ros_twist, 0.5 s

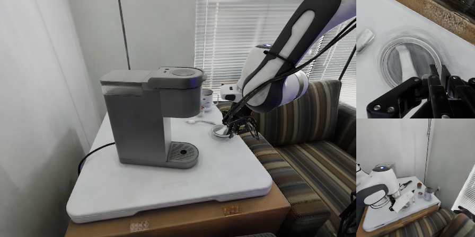R 605 -59 25, 21 -3 -98, -97 11 -21, 11. Camera 323 472 432, 64 -57 -51, -67 -74 -1

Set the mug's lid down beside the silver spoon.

twist: {linear: {x: 0.000, y: 0.000, z: -0.011}, angular: {x: 0.01, y: 0.00, z: 0.00}}
gripper: {position: 0.026}
